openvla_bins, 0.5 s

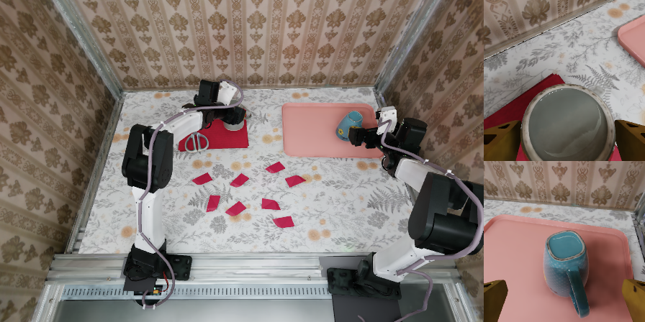R 422 -115 875, -15 -56 82, 98 -17 7, 92. L -34 -195 976, 47 -22 85, 82 45 -34, 71. Camera 851, -2 -50 -87

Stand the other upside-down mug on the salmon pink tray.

128 128 128 128 128 128 255 144 110 100 146 131 123 167
